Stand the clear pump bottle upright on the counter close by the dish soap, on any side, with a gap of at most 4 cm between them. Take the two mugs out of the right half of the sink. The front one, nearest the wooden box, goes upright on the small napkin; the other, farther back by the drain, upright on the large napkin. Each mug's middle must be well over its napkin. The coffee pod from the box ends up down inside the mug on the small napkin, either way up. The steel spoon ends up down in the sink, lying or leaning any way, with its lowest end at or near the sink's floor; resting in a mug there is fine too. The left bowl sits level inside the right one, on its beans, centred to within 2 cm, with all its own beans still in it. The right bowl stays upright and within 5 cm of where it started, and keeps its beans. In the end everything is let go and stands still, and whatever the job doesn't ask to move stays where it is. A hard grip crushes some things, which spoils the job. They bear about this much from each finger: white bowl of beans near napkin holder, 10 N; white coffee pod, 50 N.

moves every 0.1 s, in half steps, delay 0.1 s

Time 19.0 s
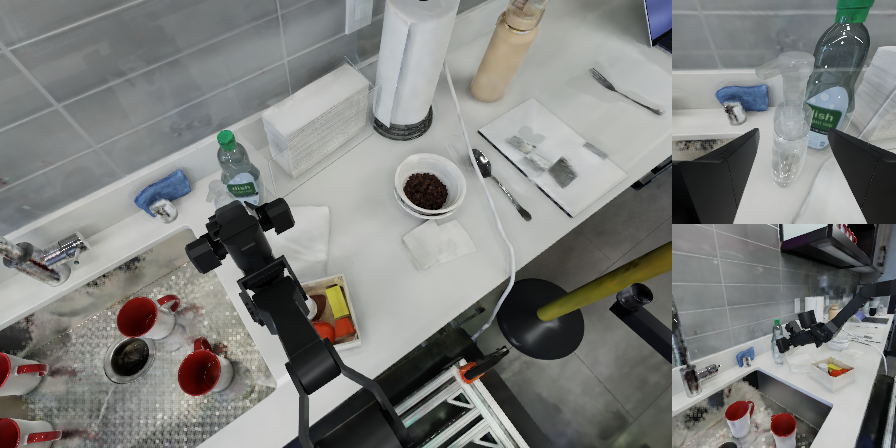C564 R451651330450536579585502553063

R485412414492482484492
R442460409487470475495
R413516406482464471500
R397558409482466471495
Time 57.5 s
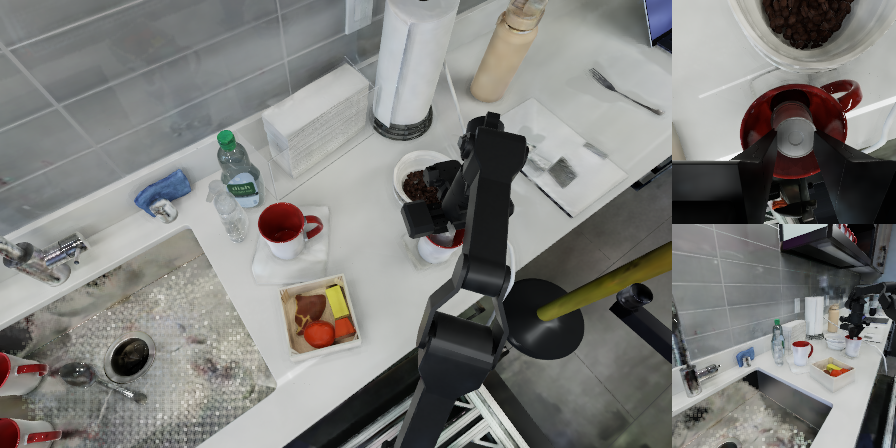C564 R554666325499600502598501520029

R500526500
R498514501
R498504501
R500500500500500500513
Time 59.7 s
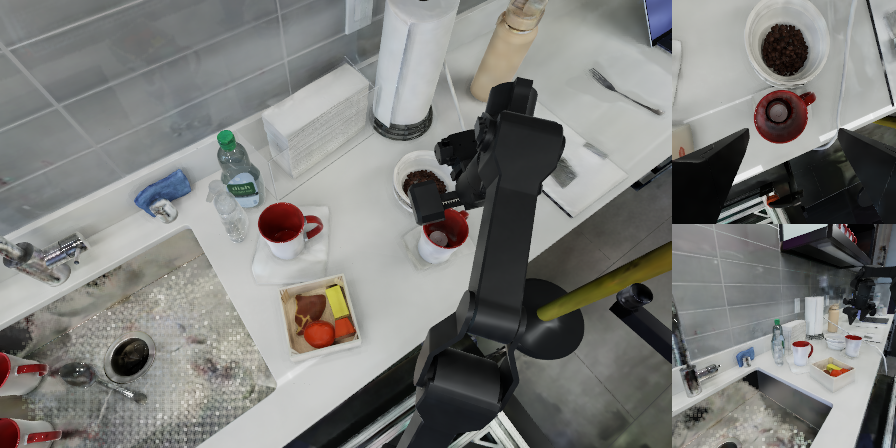C564 R555639326506596526598488519087

R500492500
hold
hold
hold
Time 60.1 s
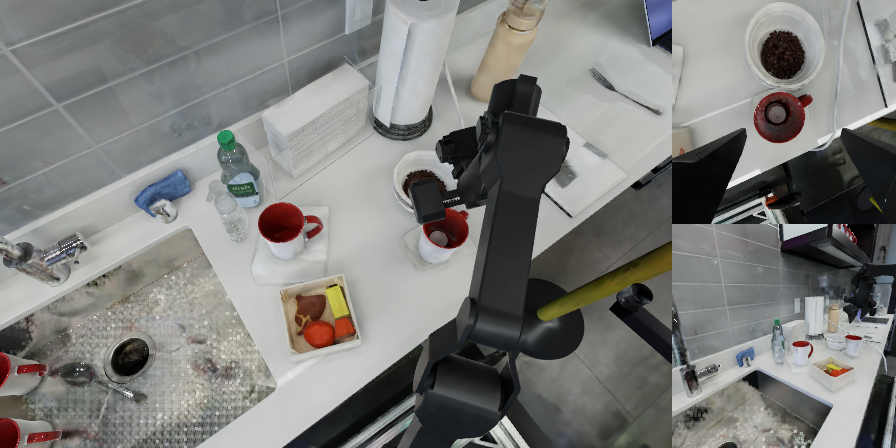C564 R555638326507596528597488519087

hold
hold
hold
hold
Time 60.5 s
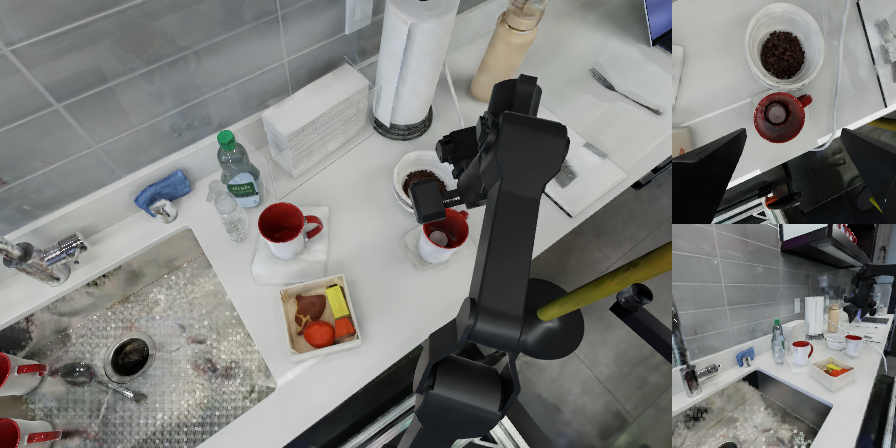C564 R555638326507596528597488519087

hold
hold
hold
hold
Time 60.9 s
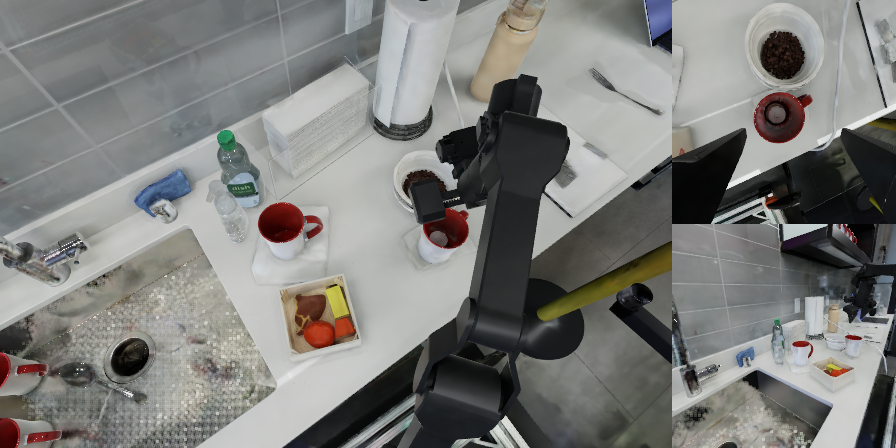C564 R555638326507596528597488519087

hold
hold
hold
hold
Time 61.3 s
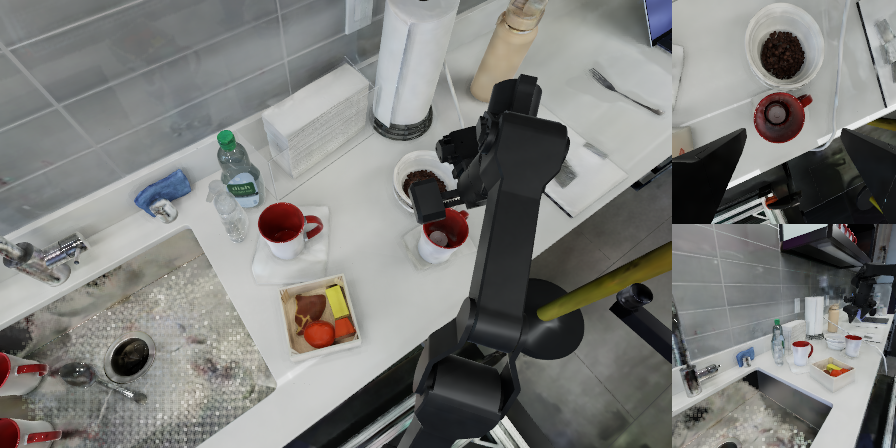C564 R555638326507596528597488519087

done
